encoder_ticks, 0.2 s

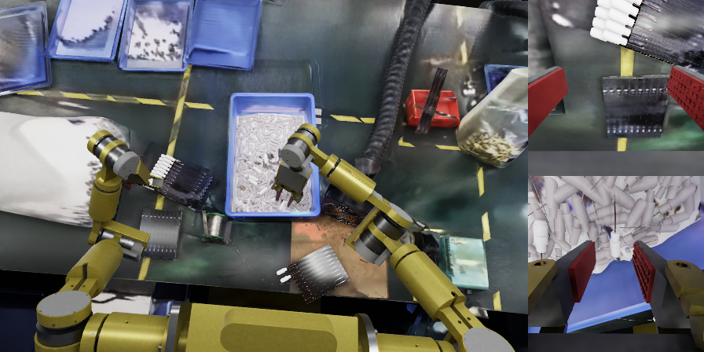R joints -35 113 -149 49 51 -98 -94, 430 -31 69, -23 10 -97, -42 -91 0, 35. L joints -122 -84 109 -116 -25 143 -33, 413 421 131, 1 0 -100, -2 -100 0, 83. Camera 79 30 1268, 34 1 -94, 8 -100 2
1653,3335,353,2606,2626,928,981,35,655,1088,3291,724,1761,3674,1670,83

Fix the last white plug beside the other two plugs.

1653,3335,353,2606,2626,928,981,36,655,1088,3291,724,1761,3674,1670,83
